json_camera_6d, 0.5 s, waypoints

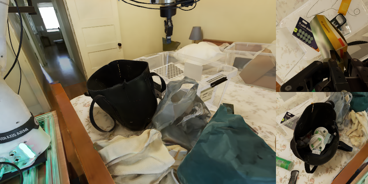R 161 -273 715, 15 79 59, -4 60 -80, 18. Camera 545, -4 -86 -51
{"arm": {"position": [0.161, -0.273, 0.715], "rotation": [0.987, -0.098, -0.126, -0.043, 0.599, -0.799], "gripper": 0.018}}

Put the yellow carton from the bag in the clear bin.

{"arm": {"position": [0.224, -0.205, 0.784], "rotation": [0.994, -0.048, -0.102, -0.047, 0.644, -0.763], "gripper": 0.000}}
